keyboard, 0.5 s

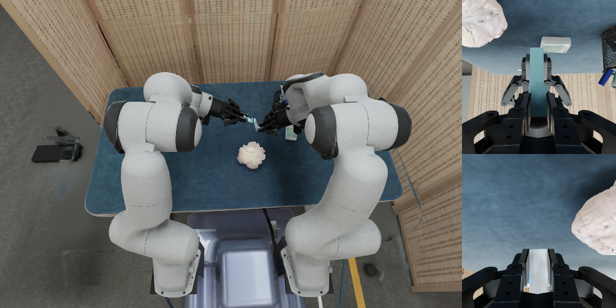R 119 1014 667, -74 67 7, -10 0 -100, 18. L 36 950 678, 91 42 -8, 8 1 100, 16. Camera 1126, -1 89 46, 100 2 0

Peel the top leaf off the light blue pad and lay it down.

R> x18 L> f1
